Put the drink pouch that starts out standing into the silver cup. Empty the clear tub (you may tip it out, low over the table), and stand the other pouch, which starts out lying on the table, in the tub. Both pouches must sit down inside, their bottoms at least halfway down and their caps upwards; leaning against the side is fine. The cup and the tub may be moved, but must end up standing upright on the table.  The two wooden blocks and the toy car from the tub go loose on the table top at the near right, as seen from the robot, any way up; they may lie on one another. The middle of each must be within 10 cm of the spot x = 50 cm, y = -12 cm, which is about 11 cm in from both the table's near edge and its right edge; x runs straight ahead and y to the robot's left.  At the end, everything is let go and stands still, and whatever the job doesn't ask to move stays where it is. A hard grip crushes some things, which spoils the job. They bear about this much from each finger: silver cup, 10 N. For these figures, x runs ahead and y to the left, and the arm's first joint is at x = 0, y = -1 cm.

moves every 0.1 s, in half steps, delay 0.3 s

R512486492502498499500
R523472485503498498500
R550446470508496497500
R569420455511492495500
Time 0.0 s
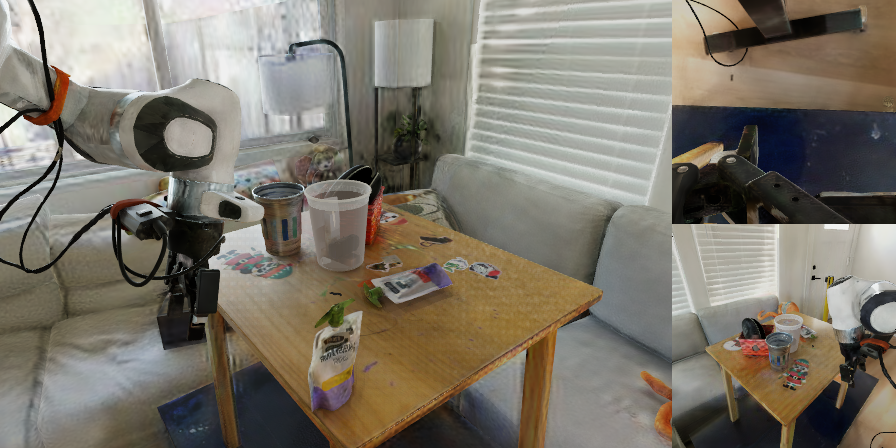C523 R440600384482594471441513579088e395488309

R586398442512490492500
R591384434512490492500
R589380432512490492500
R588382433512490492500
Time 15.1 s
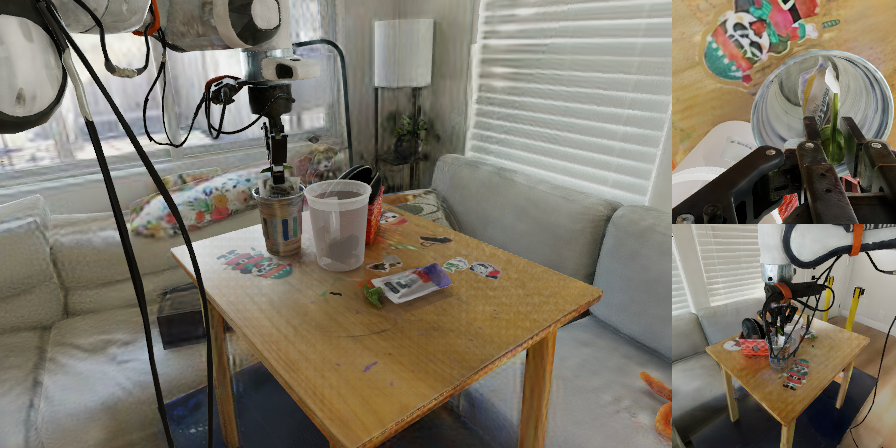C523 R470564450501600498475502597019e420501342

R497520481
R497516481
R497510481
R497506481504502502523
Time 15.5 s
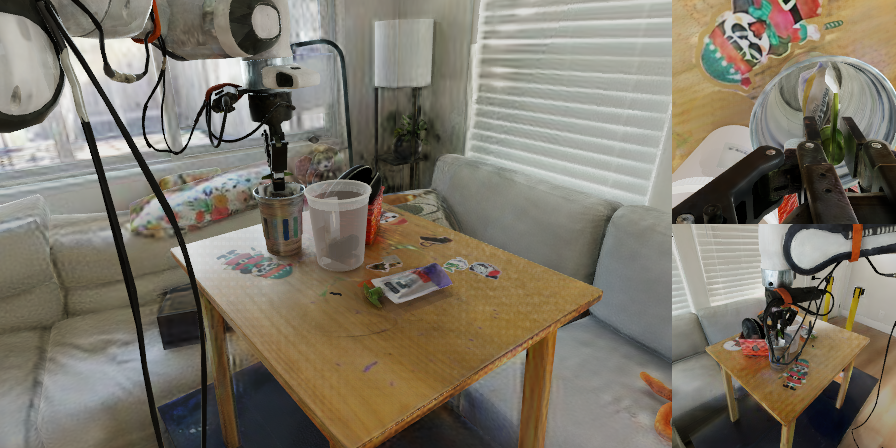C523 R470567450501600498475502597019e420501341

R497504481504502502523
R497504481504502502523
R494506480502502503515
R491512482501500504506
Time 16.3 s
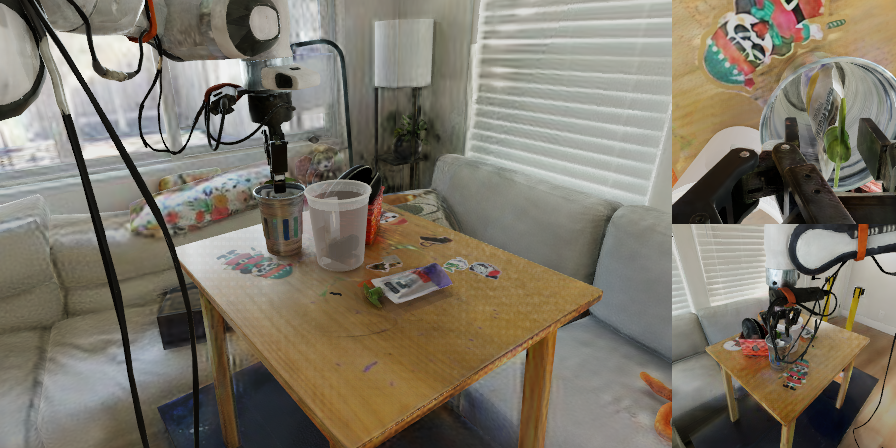C523 R470566447500600500476500597042e419499338

R502500503
R502498503
R502498503
R501498504
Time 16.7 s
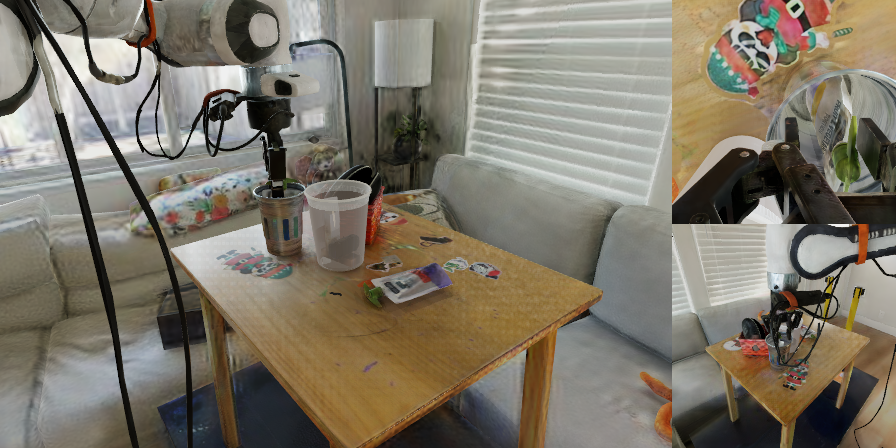C523 R469568447500600500475500597042e418498338

R501498504
R501498504
R501498504
R501498504
R501498504
R501478504
R501458504
R500426500501502497500
R499402496499502496500
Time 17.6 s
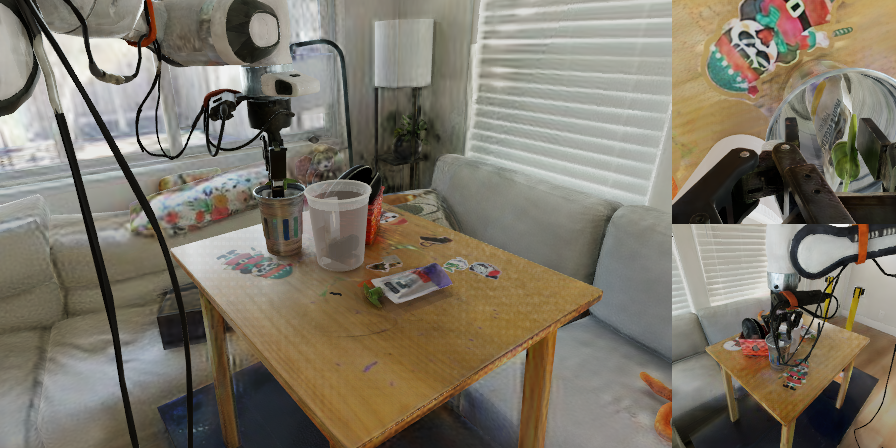C523 R469568447500600500475500597042e418498338

R503394483503506486500
R509396470506510477500
R518420450509514466500
R526444433509518458500
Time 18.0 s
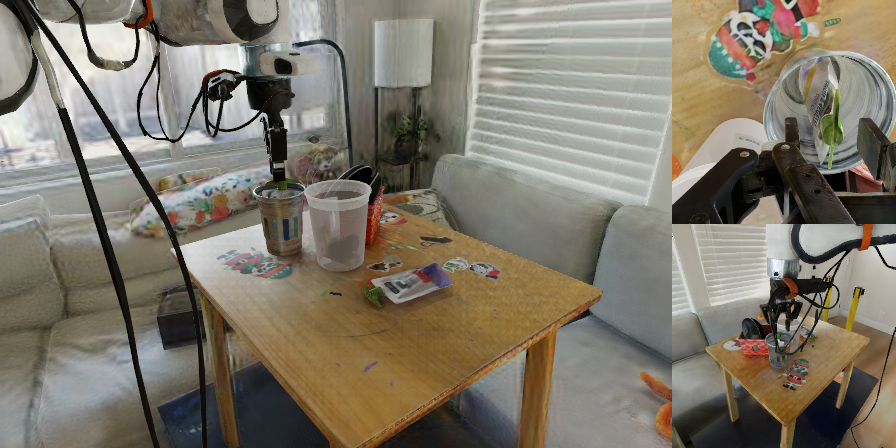C523 R470556448502600503476497597042e417497336

R532478417510520453500
R533504404512522452500
R532524395513522451500
R531534389515522450500
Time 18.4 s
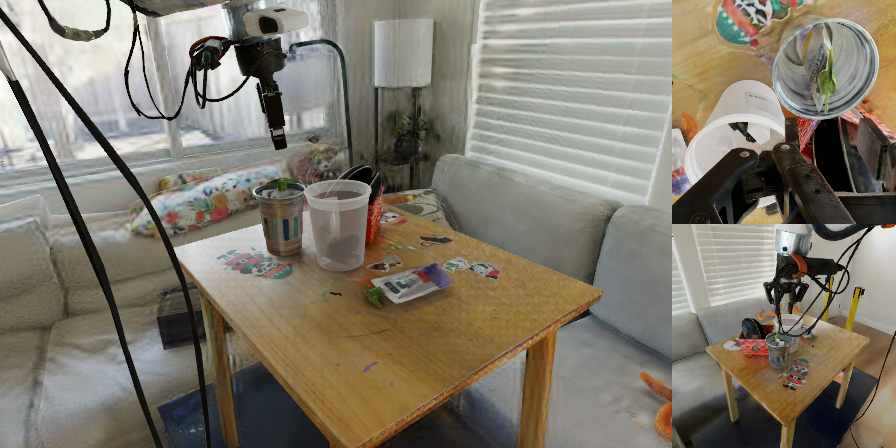C523 R474543444517598510480493598042e411493329

R518530407509516463500
R514532412509514466500
R516528423509514466500
R521528429509514466500
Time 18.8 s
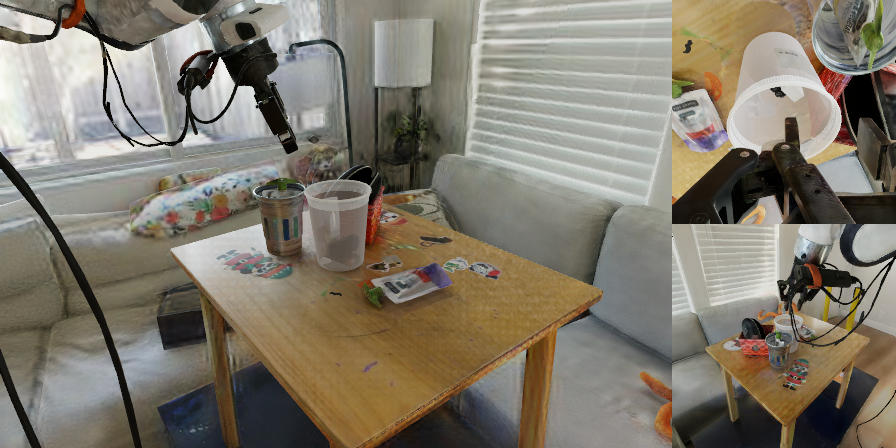C523 R480545434539591515487489599042e401489317

R518528436508512468500
R514524445507510471500
R511520455507508474500
R508518461506508477500
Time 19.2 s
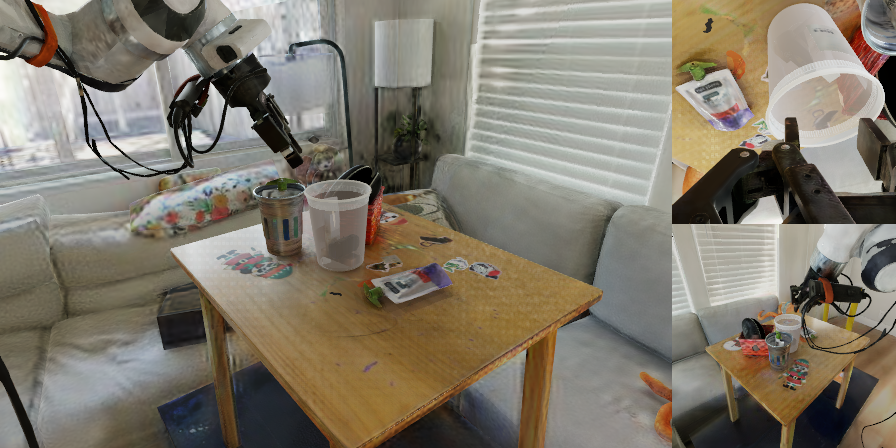C523 R483548426551584517491486599042e394488309

R505514468506508480500
R506514472506506480500
R507514474506506480500
R508514476504506481500
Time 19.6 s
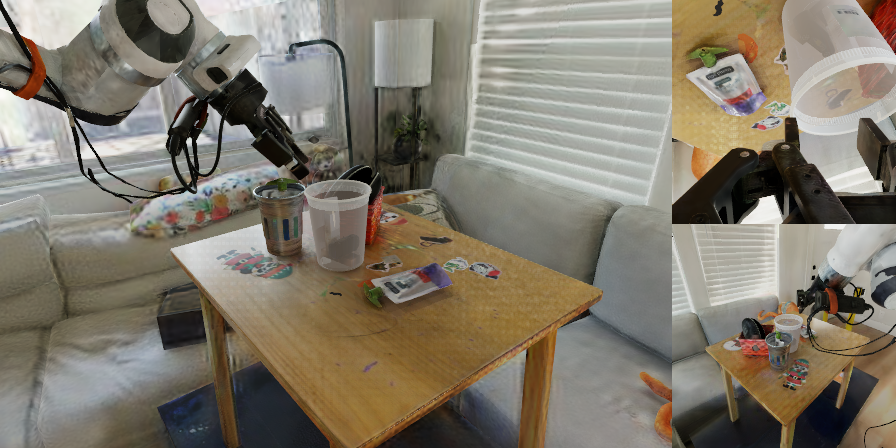C523 R485550422560578518493482598042e391488305

R503512479502504484500
R499508484501502487500
R497504488501502490500
R497502488500502493500
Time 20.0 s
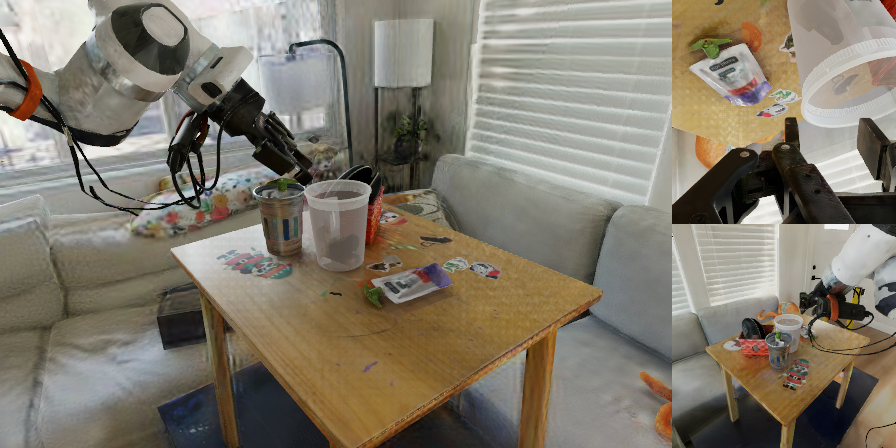C523 R487552420565574518495480598042e389488304

R497502488500502493500
R497502488500502493500
R496502491500500493500
R497502492
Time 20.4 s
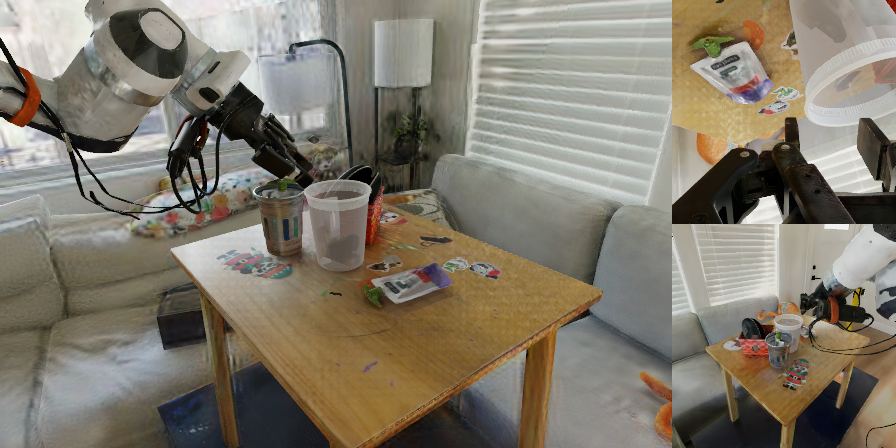C523 R487552420566573518495480598042e388488304

R499500496
hold
hold
hold
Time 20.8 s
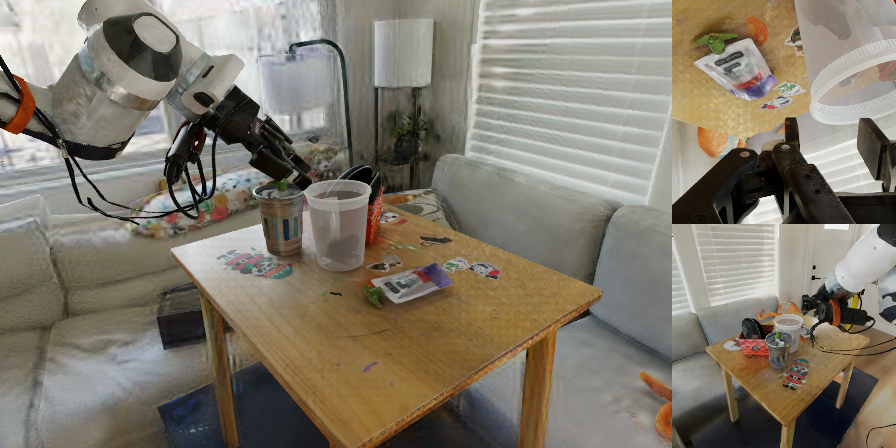C523 R486552418568571518494480598042e387488303

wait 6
R512508504498494501500
R525516505498488501500
R547532505498480501495
R563544505498474501495
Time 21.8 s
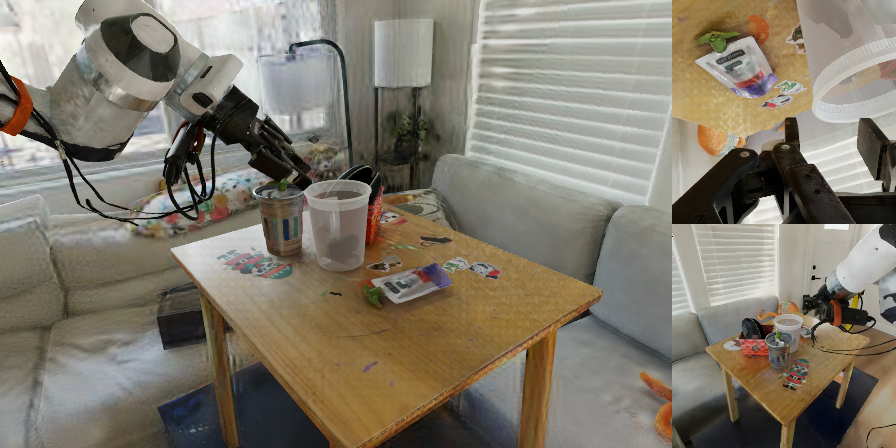C523 R486552418568571519494480598042e387488303

R552540502497478502500
R547542505497482502500
R536538512496484501500
R533534514497486499500
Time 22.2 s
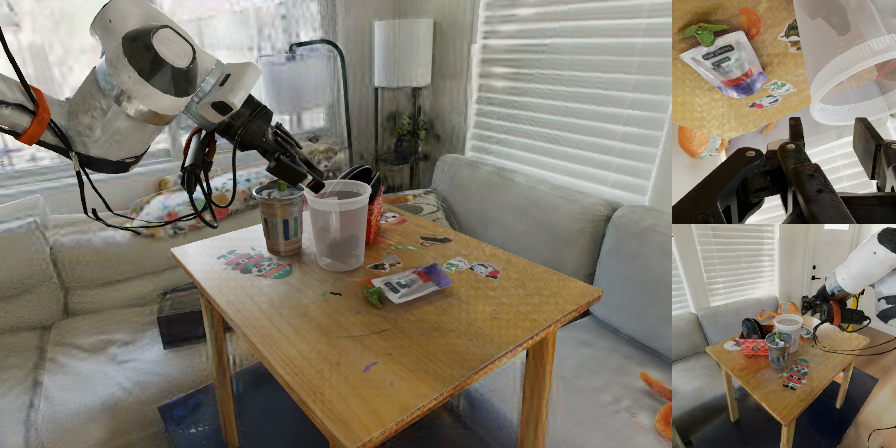C523 R493556419566570526485479597037e390488305

R530534514497488499500
R526530514497492499500
R522524512496494501500
R519518514
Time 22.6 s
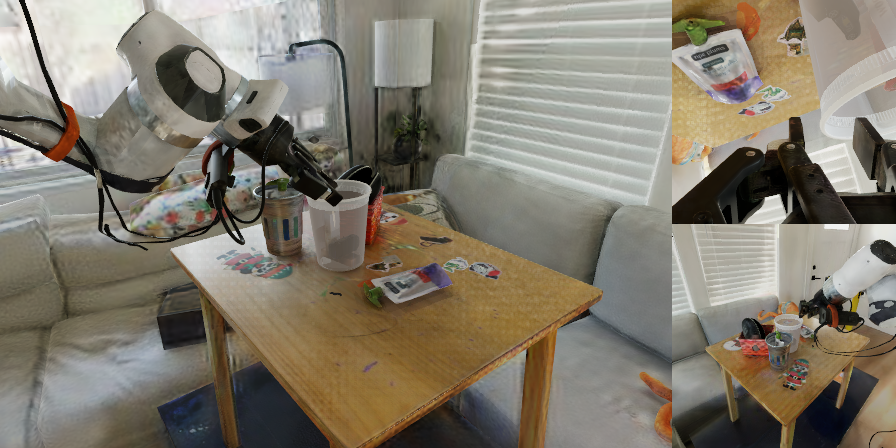C523 R498561420565571529480479596037e394488307

R519512514
R520508516
R523510516
R521508517
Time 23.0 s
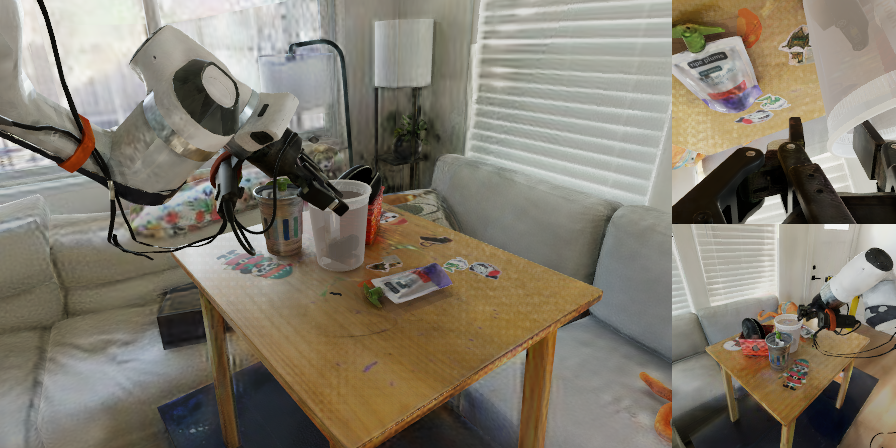C523 R499565421564571529478480596037e397488309

R519506514500500500495
R514504515503500501495
R512500511503500501488
R511500510502500499492
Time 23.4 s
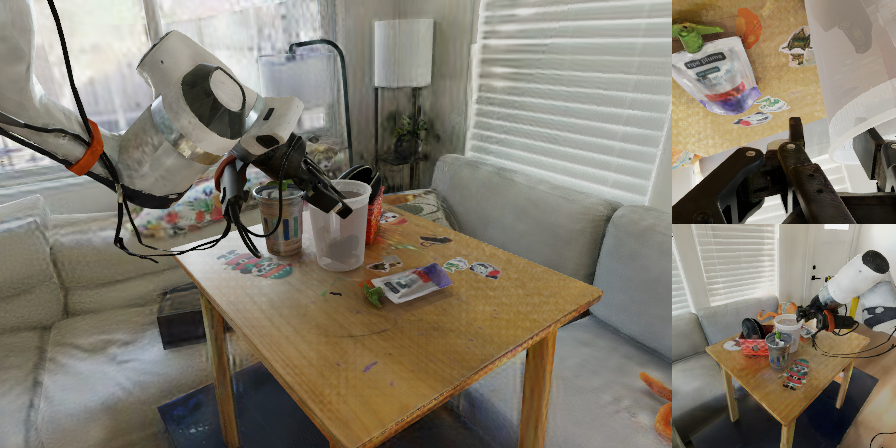C523 R501566422564571529477481596036e398488310

R511500510500502500469
R510500508500502500476
R508500509500502500478
R506500506500500500488
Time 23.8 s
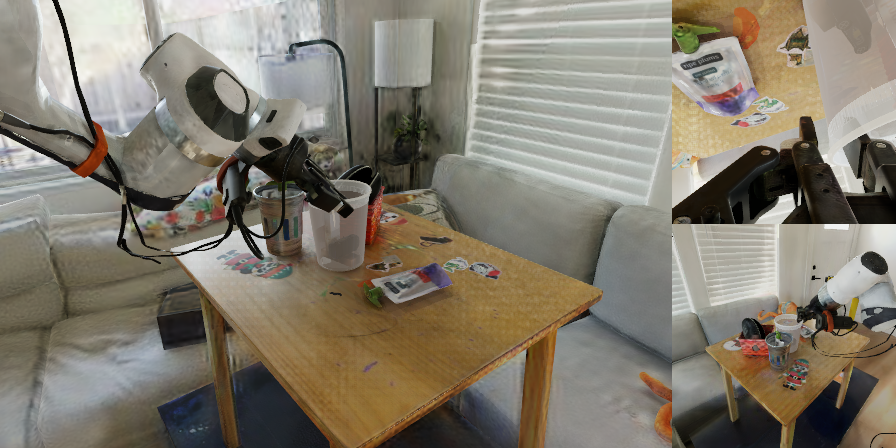C523 R501566422564571530477480595022e399488311

R504502502498500501494
R502502499498500501494
R499502498498500501494
hold
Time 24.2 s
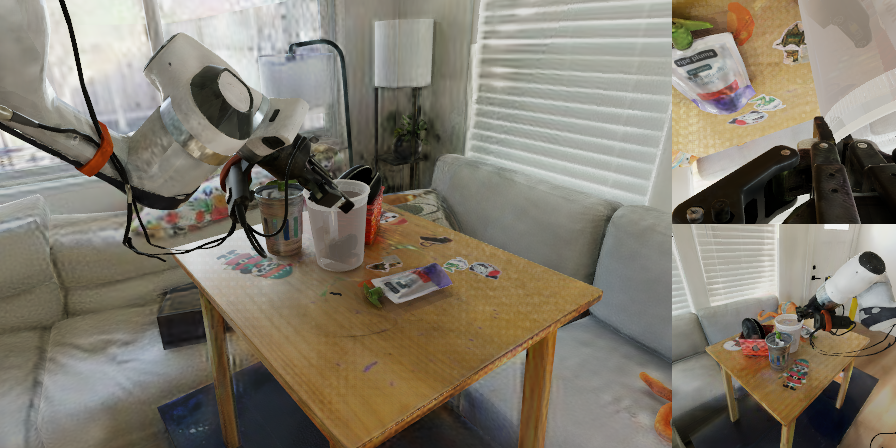C523 R502566423564571530477480595006e400488312

hold
hold
hold
hold
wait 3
